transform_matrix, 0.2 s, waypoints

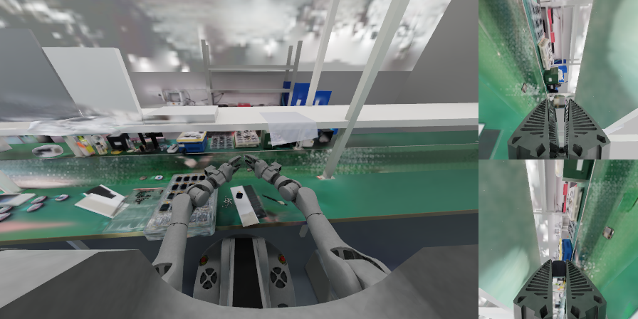R 477 -29 167, 84 54 -1, 1 -4 -100, 33. L 447 19 165, 84 -55 -2, 0 -4 100, 50. Base. Camera -239 23 594, 86 -1 -52, -1 -100 -1
right matrix: 0.543 0.013 0.840 0.477 -0.839 -0.036 0.543 -0.029 0.037 -0.999 -0.009 0.167; gripper: 0.033
left matrix: 0.548 0.000 0.836 0.447 0.836 -0.045 -0.548 0.019 0.037 0.999 -0.025 0.165; gripper: 0.050
base: 0.000 0.000 0.000

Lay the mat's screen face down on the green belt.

right matrix: 0.540 0.011 0.842 0.478 -0.841 -0.025 0.540 -0.023 0.027 -1.000 -0.004 0.169; gripper: 0.027
left matrix: 0.548 0.000 0.836 0.452 0.836 -0.034 -0.548 0.016 0.028 0.999 -0.019 0.167; gripper: 0.051
